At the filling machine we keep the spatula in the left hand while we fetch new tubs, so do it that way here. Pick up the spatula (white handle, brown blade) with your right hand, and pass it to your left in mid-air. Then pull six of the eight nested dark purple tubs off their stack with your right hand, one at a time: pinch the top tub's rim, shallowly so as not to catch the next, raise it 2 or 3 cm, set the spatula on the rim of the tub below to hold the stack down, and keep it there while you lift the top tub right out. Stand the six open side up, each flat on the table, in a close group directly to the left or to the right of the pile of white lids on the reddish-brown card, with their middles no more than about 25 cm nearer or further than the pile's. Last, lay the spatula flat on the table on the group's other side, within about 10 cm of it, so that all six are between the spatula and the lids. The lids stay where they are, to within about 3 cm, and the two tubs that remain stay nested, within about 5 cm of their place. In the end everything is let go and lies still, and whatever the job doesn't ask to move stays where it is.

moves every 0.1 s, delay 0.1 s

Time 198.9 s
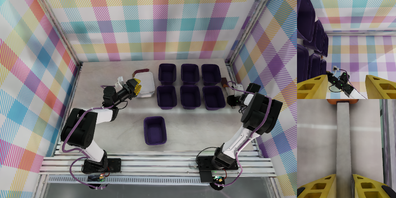C559 R623733387497582558600499507017 L479684387577500564500400499042

R502507495497503501490
R502505495497503501490
R502504495497503501490
R501505495497503501490
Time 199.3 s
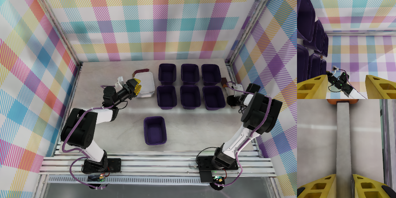C559 R623734388497582558600499507017 L479684387577500564500400499042

R501505495497503501490
R501505495497502501490
R501505495497502501490
R500504496497502502490
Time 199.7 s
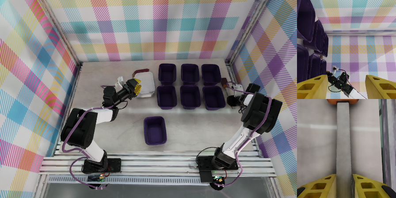C559 R623735387498582557600498506017 L479684387577500564500400499042

R500502496498501502490
R499501497
R499500498
hold
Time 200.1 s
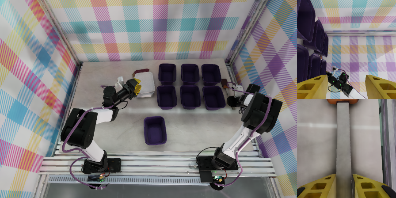C559 R624735386498583556600499505017 L479684387577500564500400499042

hold
hold
R499499500500500501516
R499499500500500501516
R499499500500500501514
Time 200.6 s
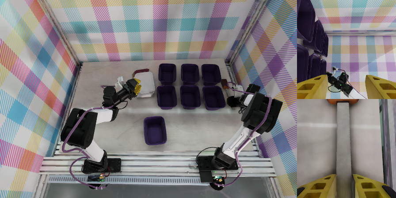C559 R623735386498583556600499505031 L479684387577500564500400499042

hold
hold
hold
R499491499499500501500
R498483498498499501500
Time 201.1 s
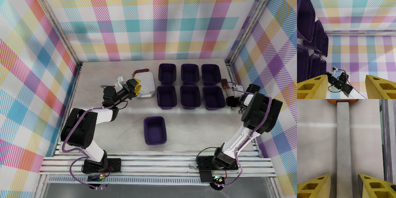C559 R623735386497584555600500505032 L479684387577500564500400499042

R498469497
R498456496
R496447489501498500500
R493444482
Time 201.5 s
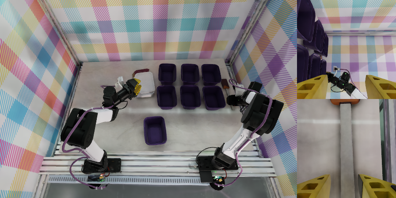C559 R623728385496585552600503504032 L479684387577500564500400499042

R492446469
R490449460501497499500
R491455459502497498500
R491462462502497498500
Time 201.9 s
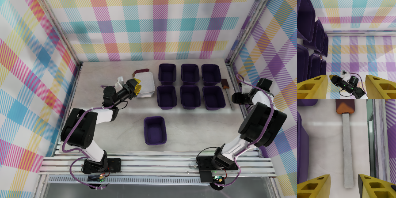C559 R623711376498584555600501502032 L479684387577500564500400499042

R490477471501497499500
R490489477500496499500
R490498486499496500500
R492501490499496500500
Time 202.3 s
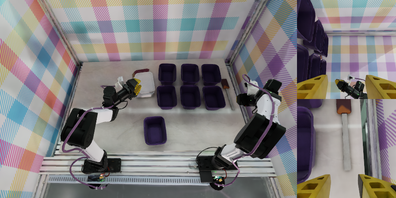C559 R623704369499583555600500501032 L479684387577500564500400499042

R493500494500496499500
R494499496501496499500
R495498497502497498500
R495498497502497498500
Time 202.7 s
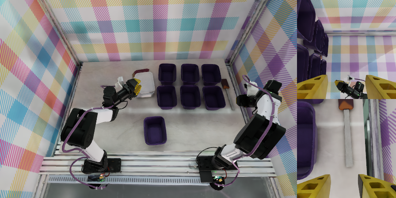C559 R622704368498584554600501502032 L479684387577500564500400499042

R496498497502497498500
R498497500502498498500
R500498501
hold
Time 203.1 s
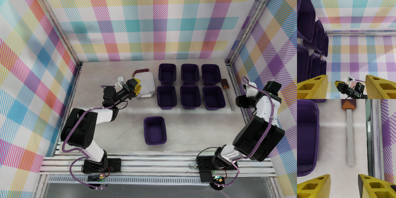C559 R621704367498583555600500504032 L479684387577500564500400499042

hold
R501499502
R501499502
R501499502
R501499502
R501499502
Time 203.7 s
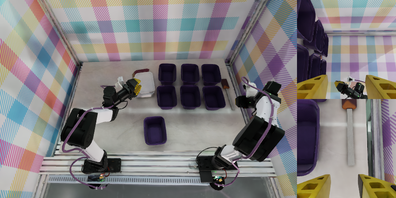C559 R621704367498583555600500505032 L479684387577500564500400499042

hold
hold
hold
hold
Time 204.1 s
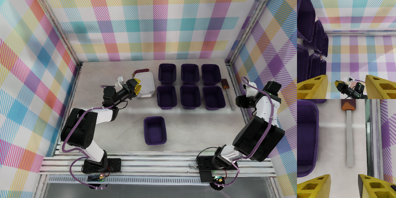C559 R621704368498583556600499505032 L479684387577500564500400499042

hold
hold
hold
hold
